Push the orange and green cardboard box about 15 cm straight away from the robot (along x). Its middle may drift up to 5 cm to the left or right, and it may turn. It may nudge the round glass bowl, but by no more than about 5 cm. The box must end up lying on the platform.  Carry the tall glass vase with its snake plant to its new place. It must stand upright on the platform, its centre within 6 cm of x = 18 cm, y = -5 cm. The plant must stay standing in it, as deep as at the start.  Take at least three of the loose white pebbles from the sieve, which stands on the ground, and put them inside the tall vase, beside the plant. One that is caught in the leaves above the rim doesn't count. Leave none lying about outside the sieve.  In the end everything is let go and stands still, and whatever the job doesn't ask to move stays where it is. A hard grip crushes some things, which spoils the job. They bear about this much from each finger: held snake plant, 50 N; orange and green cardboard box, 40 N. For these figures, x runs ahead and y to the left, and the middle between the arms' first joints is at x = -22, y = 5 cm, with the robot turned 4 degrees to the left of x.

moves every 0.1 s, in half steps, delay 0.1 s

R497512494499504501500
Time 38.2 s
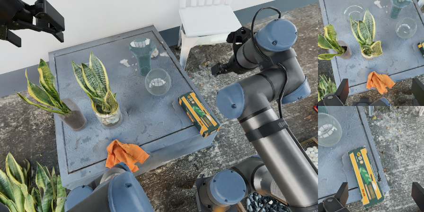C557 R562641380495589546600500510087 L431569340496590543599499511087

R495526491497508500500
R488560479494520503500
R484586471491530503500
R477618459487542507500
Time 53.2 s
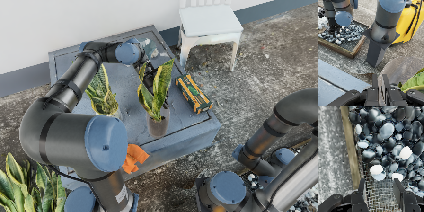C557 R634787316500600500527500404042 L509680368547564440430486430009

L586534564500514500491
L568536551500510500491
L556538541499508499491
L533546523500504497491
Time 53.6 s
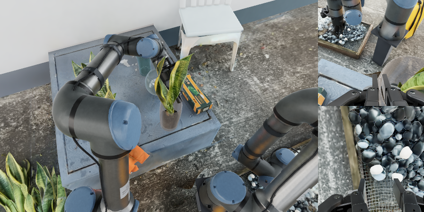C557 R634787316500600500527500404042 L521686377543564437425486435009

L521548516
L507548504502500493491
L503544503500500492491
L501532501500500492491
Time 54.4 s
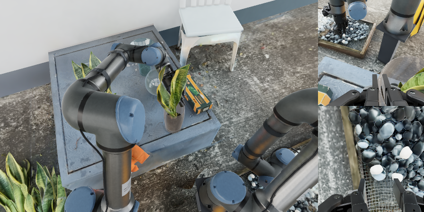C557 R634787316500600500527500404042 L525697379545563436424490436009

L500508503
L499506501
L499506501
L499506501
L499506501
L499506501
L499506501
L499506501
L499506501
L499506501
L499506501
L499506501
L499506501500500500514
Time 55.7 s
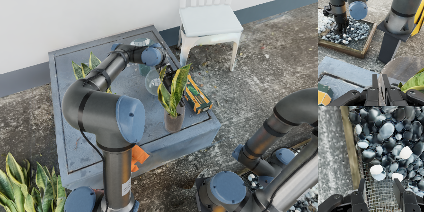C557 R634787316500600500527500404042 L525698380545563437424491436008

L499506501
L499506501500500500512
L499504501
hold
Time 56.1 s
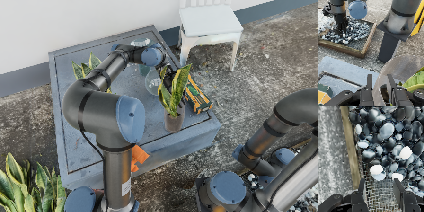C557 R634787316500600500527500404042 L525698379545563437424490436021

hold
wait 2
R501510501500498500500 L493492510
R503518500500494500500 L487484518
R506542503500488500500 L477468533
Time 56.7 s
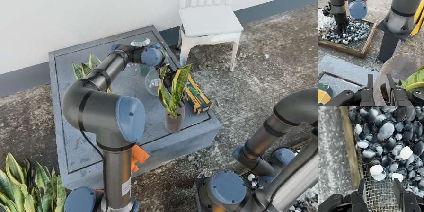C557 R634789316500600500529500404042 L523697381545563437424490436020

R506558503500484500500 L472460540
R504564502500488500500 L461444557
R503556500 L453436564
R501540499 L431426555501492499500
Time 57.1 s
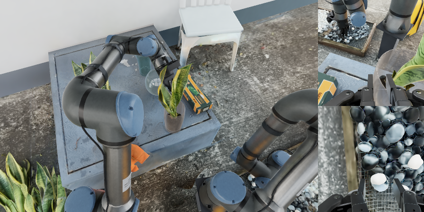C557 R635799316500600500536500407042 L517688390545563437424490436020

R501528499 L413422536501484499500
R501512499500500500460 L388418508503472497500
R501504499500500500460 L379414489503464497500
R500500500500500500460 L369416473503458494500
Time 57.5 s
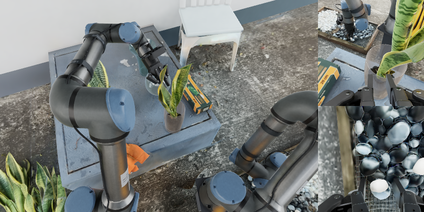C557 R635803316500600500536500407034 L501676394553562443432492428020

R500500500500500500473 L370416475503458494500
R500500500501500499474 L370418472504460496500
R500500500501500499474 L370416475504460496500
R500500500500500500474 L370418472504458496500
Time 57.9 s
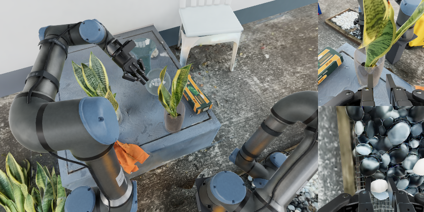C557 R635803316500600500536500407026 L477661390568562460453495412020

L370418475503458494500
L385428475503464497500
L397436480503468497500
L430456484501478499500
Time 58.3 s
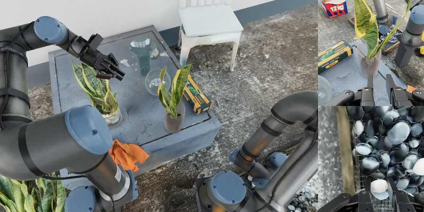C557 R635803316500600500536500407026 L454647386577560479476498403020

L451468489501484499500
L482484495
L492490497
L501496499
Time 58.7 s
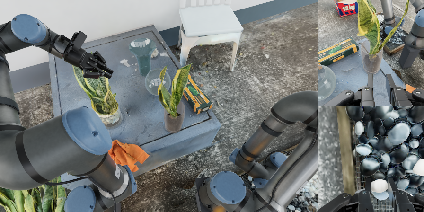C557 R635803316500600500536500407026 L446642384579560487485498401020

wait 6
R500486500
R500472500
R498434504
R494408508501500501490
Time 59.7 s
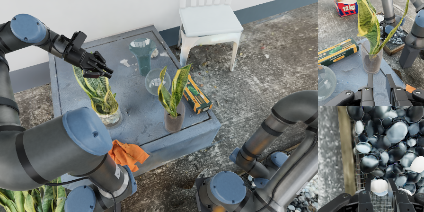C557 R634799316500600499536500407026 L446642384579560487485499401020

R470382532498502507490
R447376551497502514490
R426378571494502517490
R424382573495502518490
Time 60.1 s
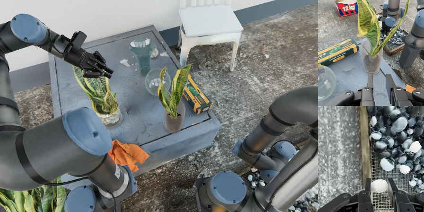C557 R628779322494600498535500406026 L446642384579560487485499401020

R418388576494502517490
R416386575495502518490
R409386570494502517490
R408386566495502515490
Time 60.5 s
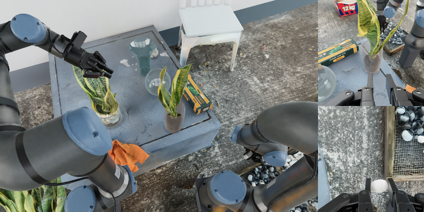C557 R612758334482598493534500406026 L446642384579560487485499401020

R405388563497502514490
R404388562497502514490
R401388559497502514490
R398388556495500513490
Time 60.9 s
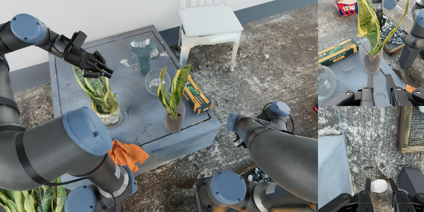C557 R592736347471595490533500405026 L446642384579560487485499401020

R397390554497500511490
R396390553497500511490
R394390552498502513490
R394390549497502511490
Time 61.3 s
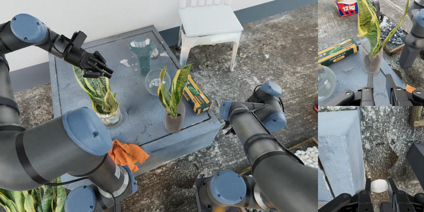C557 R573716356464593488532500405026 L446642384579560487485499401020

R393390550497502511490
R394390549497500511490
R393390550497502514490
R393390550497502511490
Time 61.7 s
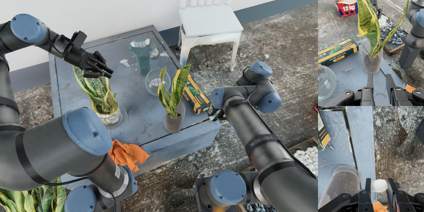C557 R556699364458590486532500405026 L446642384579560487485499401020

R389414551497502508490
R386440551498500507490
R390484550
R397508549
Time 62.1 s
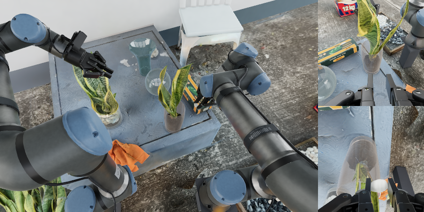C557 R536685373453587485531500405026 L446642384579560487485499401020

R426520535
R449514522
R479504509
R490500504
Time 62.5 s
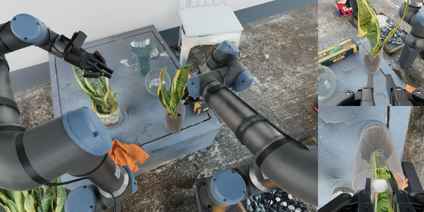C557 R523687379453587485531500405026 L446642384579560487485499401020

hold
hold
R494512497
R490524493
R485540487499500501490
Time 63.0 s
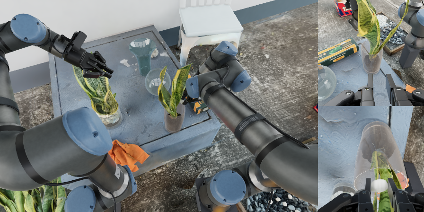C557 R522688379453587485531501405026 L446642384579560487485499401020

R482546487
R480544488
R482536493
R490518496500498500514
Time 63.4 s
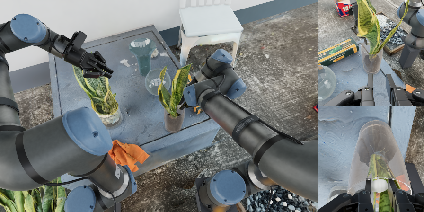C557 R519696377452586485531500405026 L446642384579560487485499401020

R496508498500498500508
R500500500500500500508
hold
hold
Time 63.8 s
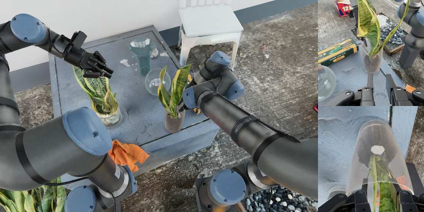C557 R518697376452586484531500405034 L446642384579560487485499401020

hold
hold
hold
R504488502
R510478502
